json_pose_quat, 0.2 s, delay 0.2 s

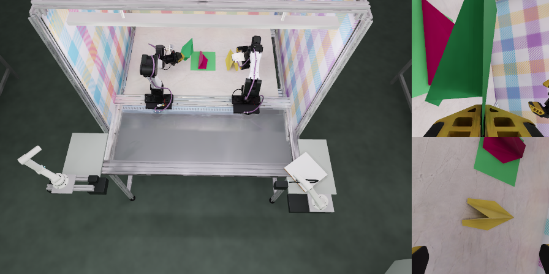R 181 -243 232, 42 46 -78, 80 23 56, 93. L 273 144 146, 42 -88 -23, -12 -30 95, 1. Camera -1155 -36 1700, 45 0 -89, 2 -100 0
{"right": {"position": [0.181, -0.243, 0.232], "rotation": [0.050, 0.529, 0.782, 0.325], "gripper": 0.093}, "left": {"position": [0.273, 0.144, 0.146], "rotation": [0.585, 0.779, 0.080, 0.210], "gripper": 0.001}}

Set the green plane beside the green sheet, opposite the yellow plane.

{"right": {"gripper": 0.094}, "left": {"position": [0.291, 0.196, 0.109], "rotation": [0.536, 0.797, 0.205, 0.190], "gripper": 0.000}}
